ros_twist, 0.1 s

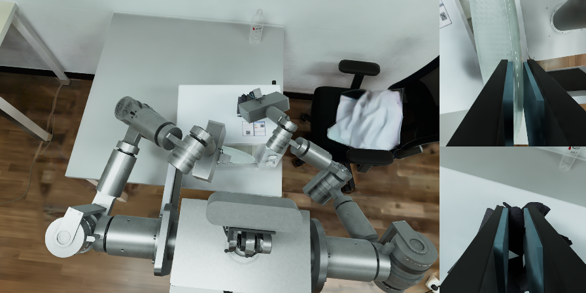R 546 -24 116, 68 35 -64, 46 -89 -1, 9. L 252 88 222, 16 -7 -98, -97 19 -17, 6. Camera -37 54 1063, 37 2 -93, 10 -100 2

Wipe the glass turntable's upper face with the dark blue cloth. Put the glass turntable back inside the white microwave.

right_twist: {linear: {x: -0.018, y: 0.033, z: -0.094}, angular: {x: 0.01, y: 0.03, z: -0.03}}
right_gripper: {position: 0.000}
left_twist: {linear: {x: -0.046, y: 0.016, z: -0.152}, angular: {x: 0.17, y: 0.38, z: 0.30}}
left_gripper: {position: 0.000}
